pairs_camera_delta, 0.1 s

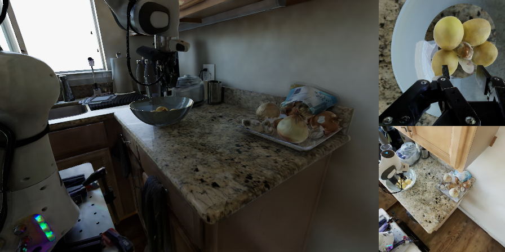R -98 -149 785, -7 84 54, -58 -48 66, 40. Camera 305, -4 -93 -37

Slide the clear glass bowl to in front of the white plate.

position x=+35 y=+35 z=-55 rotation rx=+4.5 ry=-1.8 rz=+5.4 grip=-1
